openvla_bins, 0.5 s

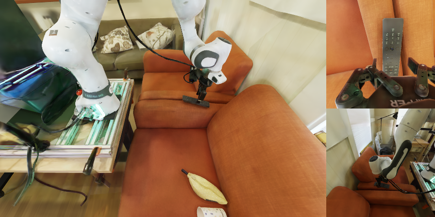R 216 -63 821, -15 68 72, 18 -70 70, 74. Camera 816, -3 -68 -74

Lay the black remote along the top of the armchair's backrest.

126 136 136 128 128 128 213
